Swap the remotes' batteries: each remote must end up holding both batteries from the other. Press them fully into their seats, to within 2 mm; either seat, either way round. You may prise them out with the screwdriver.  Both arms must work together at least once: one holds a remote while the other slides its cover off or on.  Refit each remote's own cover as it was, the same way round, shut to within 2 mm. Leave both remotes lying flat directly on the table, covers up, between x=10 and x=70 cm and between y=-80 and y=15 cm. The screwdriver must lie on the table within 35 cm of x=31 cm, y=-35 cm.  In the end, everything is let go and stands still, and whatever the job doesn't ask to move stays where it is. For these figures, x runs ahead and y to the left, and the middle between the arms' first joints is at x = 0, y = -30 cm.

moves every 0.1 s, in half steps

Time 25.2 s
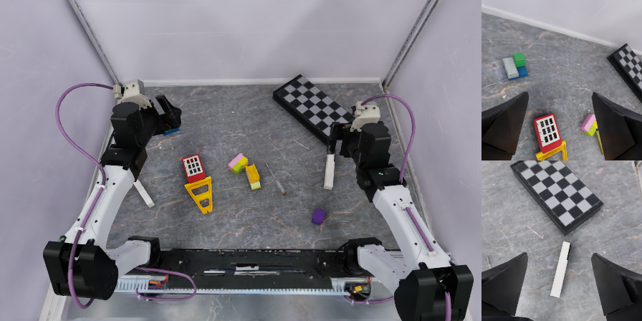C560 R574686380499540592600501500084 L439671389510530595595468500084

R501514502483504502500 L486518485487494500500
R502530504468506503500 L471536472470490499500
R504540507453510505472 L459550458459486498472
R504532507452512506472 L451548451453482496472
R504530504450514507479 L451538451453482496480
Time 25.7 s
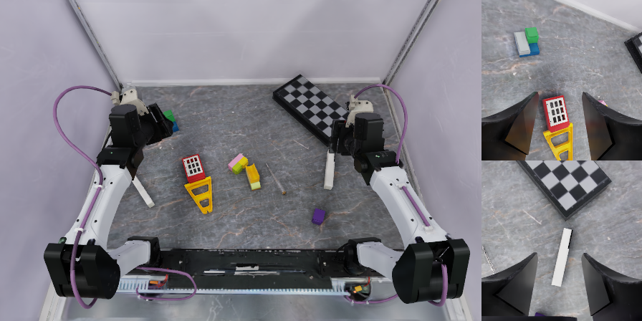C560 R573693381501560580600502498057 L433679383505548587594469512057

R504532500448516508500 L454538452453482496500
R507538496445516507500 L453544450452482497500
R510542493445518507500 L454552447449482496500
R512542492445518505500 L454550444449482496500
R509540491445518505500 L453546445450482498500
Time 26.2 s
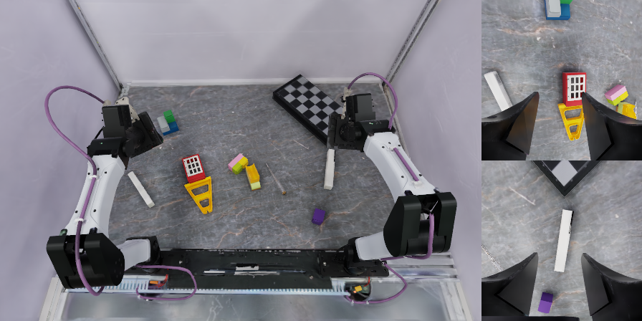C560 R574703382504583555599502490057 L425689374497573569592474531056

R507538492445516507500 L454544444452482497500
R507536487444516508500 L453544445452482497500
R508540485443516506500 L453544445451482500500
R507542483443516506500 L453544445451482500500
R504558480455514504500 L452544444451484500500
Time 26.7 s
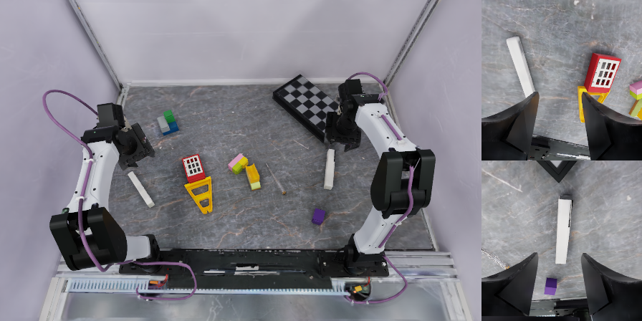C560 R574713383505597525598500482057 L416700364492590542586485548056

R505568478470510504500 L450542444453484501500
R505548478483508502500 L463524458465490502500
R504526485492506502500 L468520462468492503500
R503510496498506501500 L471518470470494504500
R504506498 L470520470472492503500
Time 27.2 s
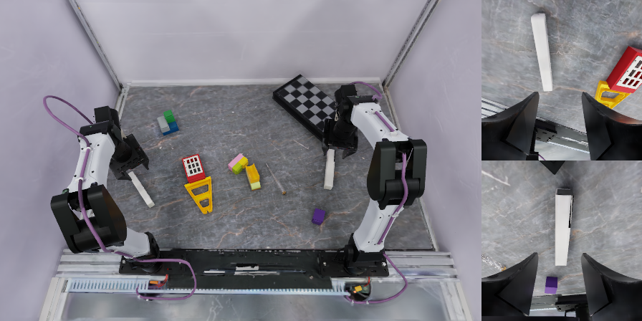C560 R574719381504599516598499481057 L410707357491597520582496557056

R504506496 L475524477479494502500
R504504494 L483520484487498502500
R504502496 L490516489493502504500
R504502494 L493518490495502503500
R504502494 L495524489495502503500
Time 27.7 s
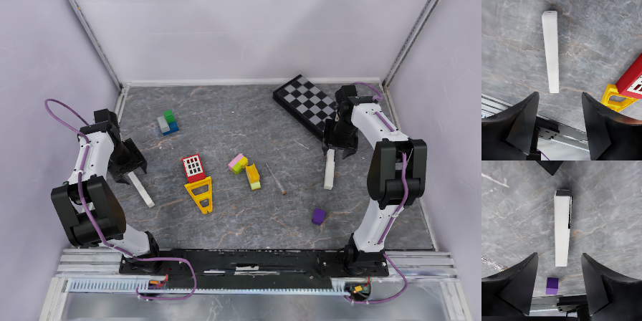C560 R575720381504599516598499479057 L408711356490598515581499559056

R502502495 L495524489
L494524492
L492522493
L493516495
L493512495
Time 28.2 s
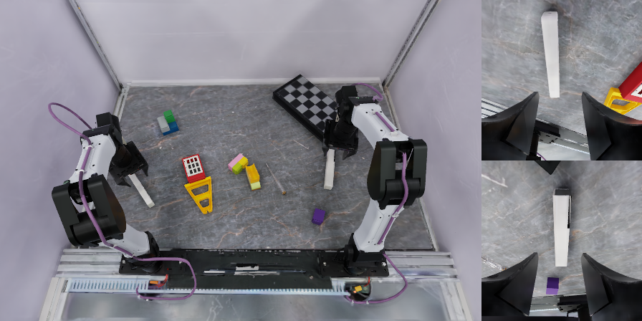C560 R575720380504599516598499478057 L408714356490598515581499559056

L494508492
L494506492
L495506489494500501500
L495506489494500501500
L495506489494500501500
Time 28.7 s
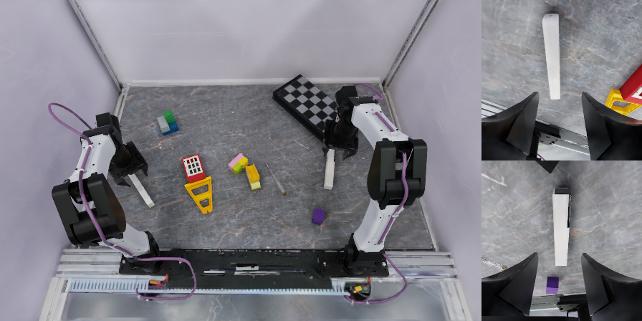C560 R575720380504599515598499478057 L408714356489598515581500559056

L497504490
L500502491
L503500492
L504500494
L503500496
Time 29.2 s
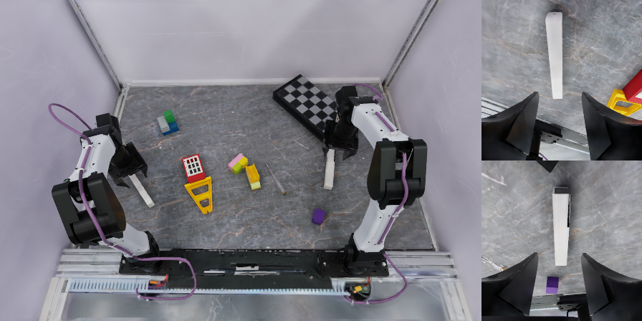C560 R575720380504599515598499478057 L407715355489599513581501559056

hold
hold
hold
hold
R502524499487500502500
R503544496476500505500
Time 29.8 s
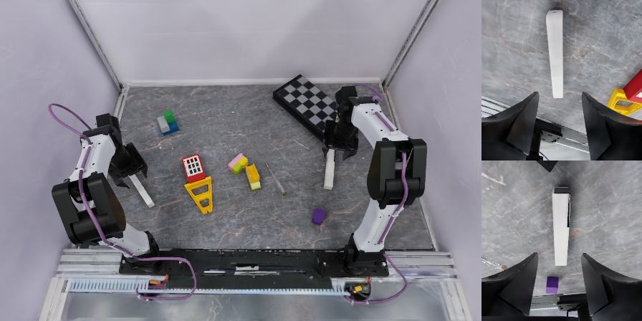C560 R575721380504599513598499478057 L407715354489599513581501559056

R502546499476500505500
R502544499479500506500
R500530500487498506500
R498522505492498506500
R499518507494498505500
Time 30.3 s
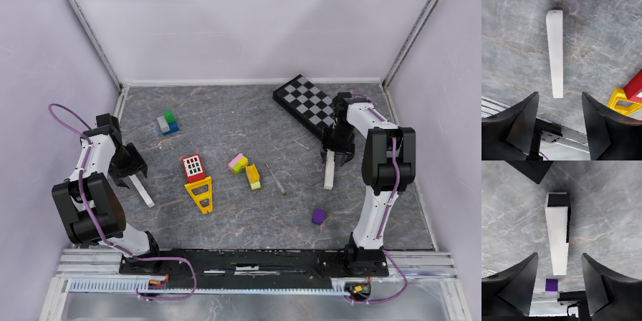C560 R575731378502600499597498477057 L407715354489599513581501559056

R499516507
R500512509
R500512509
R499514512
R500520509
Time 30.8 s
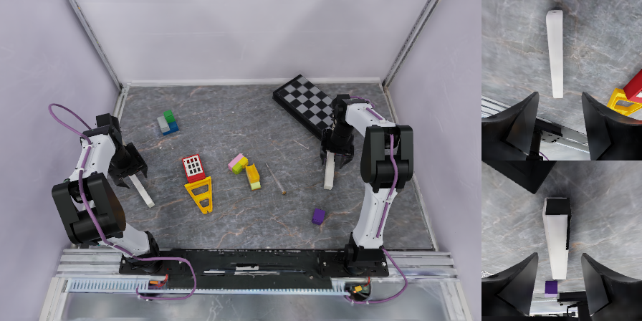C560 R575733378502600497597498477057 L407715354489599513581501559056

R499524507
R500518504
R500514500
R499512498
R499510498
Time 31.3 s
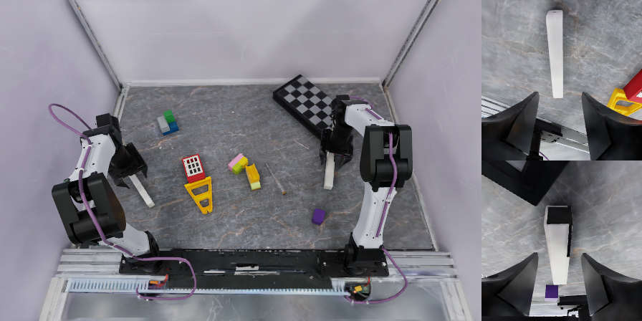C560 R575735379502600498597498477057 L407715354489599513581501559056

R501510497
R501508497
R501508497
R499506498
hold
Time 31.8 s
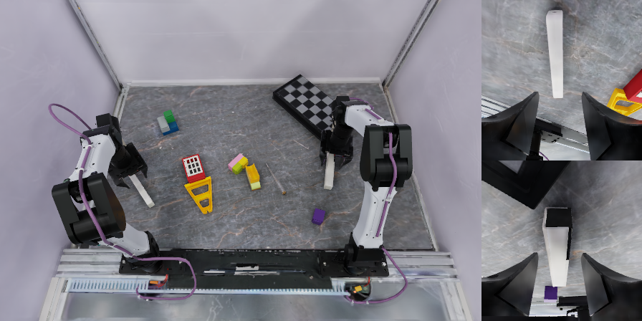C560 R575736379501600498598498478057 L407715354489599513581501559056

R500500500500500500460
R500500500500500500460
R500500500500500500469
R500500500500500500491
R500500500500500500491
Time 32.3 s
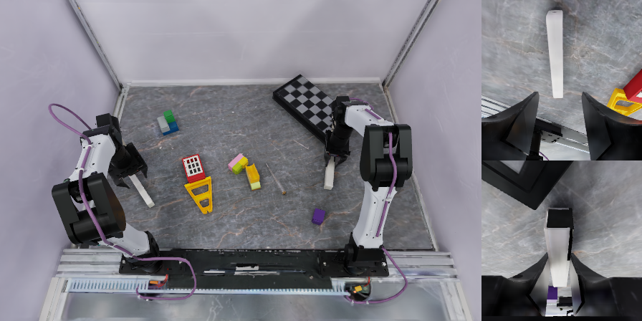C560 R575736379500600498598499478024 L407715354489599513581501559056

R500500500500500500491
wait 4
R500470500
R500440500
R501440502
R501444506
R500456504
R499462503
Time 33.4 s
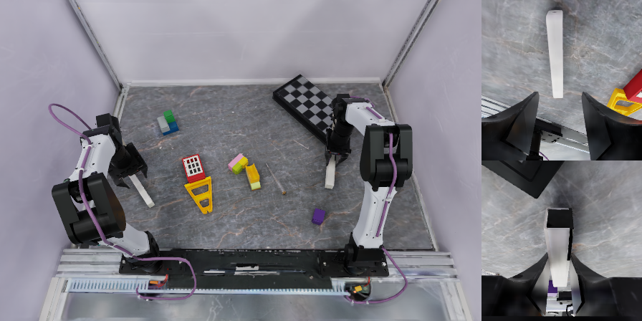C560 R575733378501600496598499478024 L407715354489599513581501559056

R478450491510506506490
R454438478515514513490
R435432468520518517490
R418442456521524523490
R405458458521526525490
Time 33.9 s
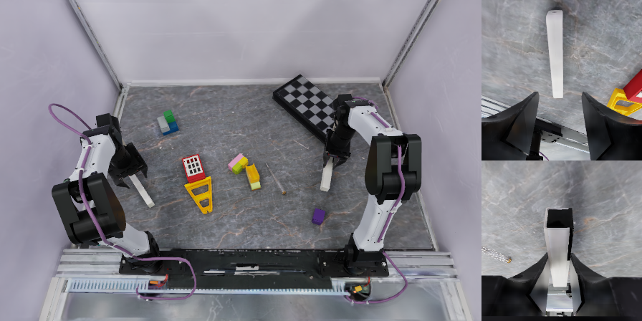C560 R569725372494600502596506471024 L407715354489599513581501559056

R410474462520526526490
R410482467521528528490
R408486472523530529490
R411486475522528527490
R407486475523530529490
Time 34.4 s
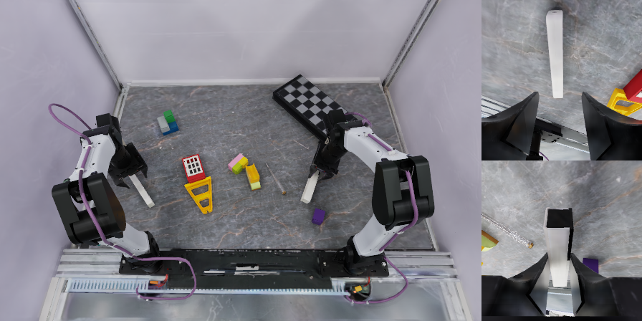C560 R556725361484598510590519461024 L407715354489599513581501559056

R406484478524530530490
R411486479523530529490
R409484478524530530490
R406484482525532532490
R409486483522530531490
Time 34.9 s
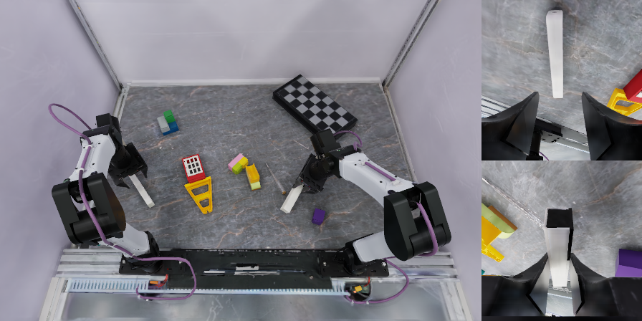C560 R540725351473593523580535451024 L407715354489599513581501559056

R409484483523532533490
R409482487525534532490
R413482487524534530490
R411482488525536532490
R411484491526538534490
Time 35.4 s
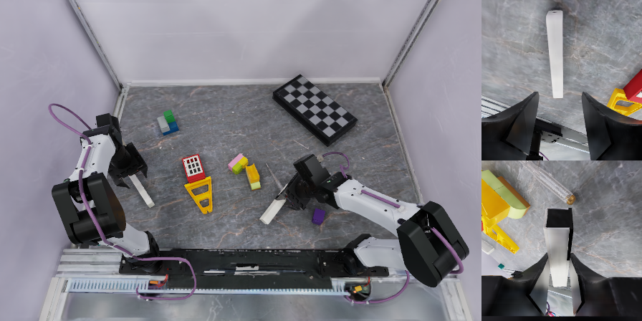C560 R525726341464587534569549446024 L407715354489599513581501559056

R416488493525538532490
R416492493526538534490
R414492498528540538490
R418494501528540538490
R441506512528534538490
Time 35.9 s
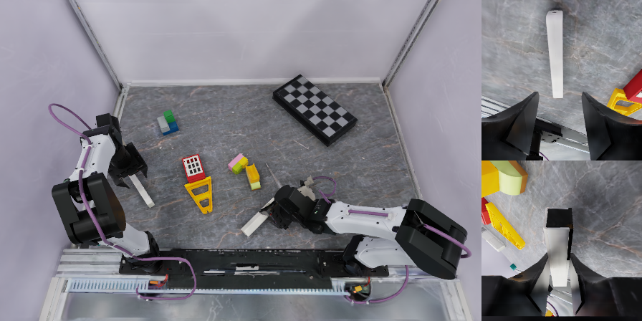C560 R513731333461580545558559444024 L407715354489599513581501559056

R462512526533528539490
R478498536529522535490
R484484535524518526490
R491486527518512513490
R492494520513510509490
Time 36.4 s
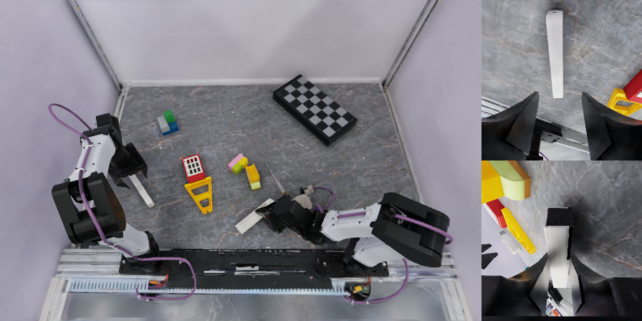C560 R509734335455570556544572445024 L407715354489599513581501559056

R491500513511506508490
R495506512510506506490
R499504507509506504490
R500504504505504502490
R503504501
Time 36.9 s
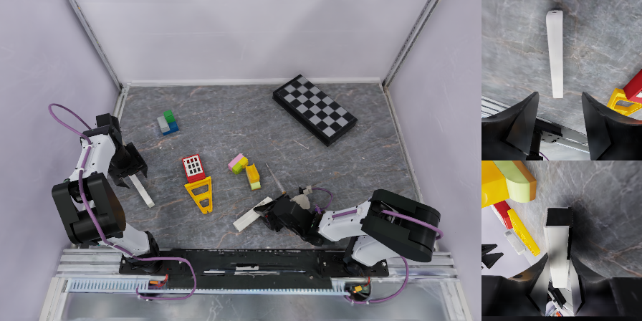C560 R508734336454566559540575447024 L407715354489599513581501559056

R503504501
R503504501
R504504500
R504504500504502500524
R504504500502502499524
R503502501502502499520
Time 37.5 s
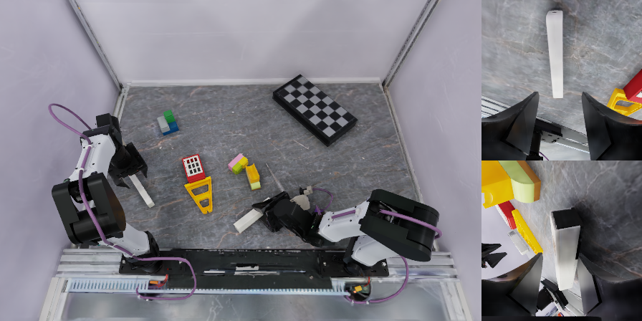C560 R507733337453564561538577448045 L407715354489599513581501559056

R505510497
R507510496
R506510495
R506510495
R507510496
R507510496
R514498484
R522488473
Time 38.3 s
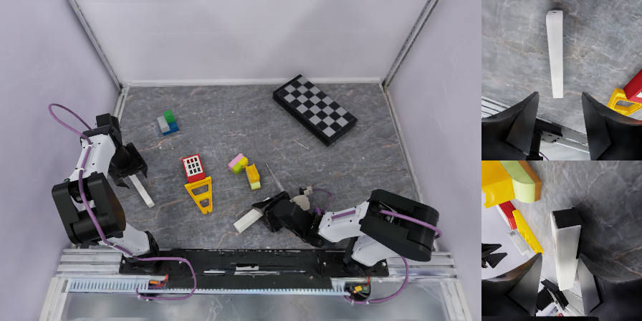C560 R508733337454564561538577448046 L407715354489599513581501559056

R530474465
R532466462
R517466480
R504470496504504507500
R497460508502506508500
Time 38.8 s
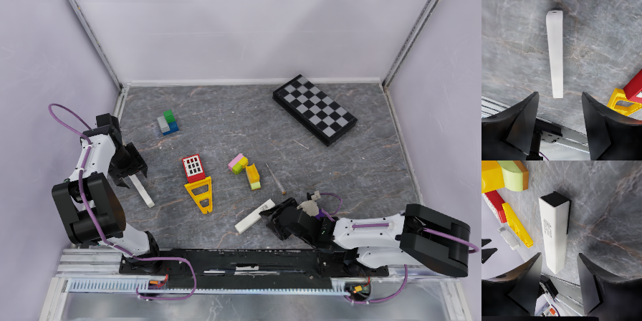C560 R514732330457569558545572447046 L407715354489599513581501559056

R492440511503504510500
R482432513505504515500
R470430517507504519500
R469444518507504519500
R470452517506504517500
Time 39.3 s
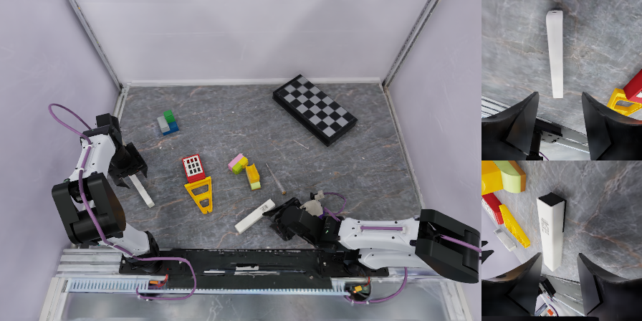C560 R517731329460571557547570446046 L407715354489599513581501559056

R468450521509490509500
R465446524511478499500
R465448524511466490500
R473462518509456482500
R479476508507450474500
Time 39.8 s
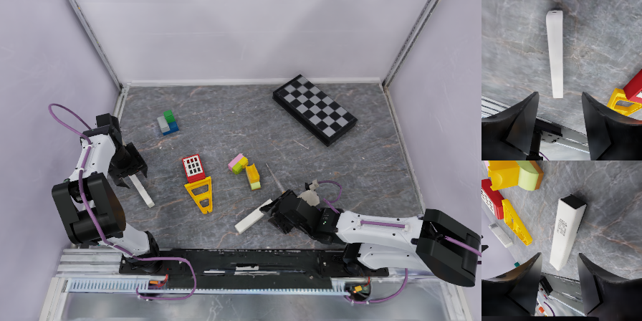C560 R515727332459573555558567454046 L407715354489599513581501559056

R482482504505446470500
R481480503507444470500
R480478505508444471500
R482478504507444474508
R483480506507444474508
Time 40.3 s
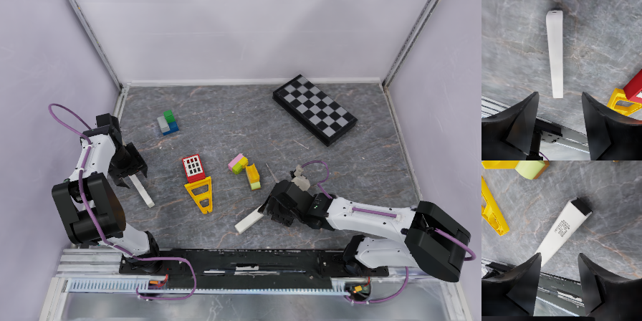C560 R514727332463582543582551474051 L407715354489599513581501559056

R484480508505442478506
R485480510504440482500
R485480510502438486500
R484480508502438486500
R481480507501436488500
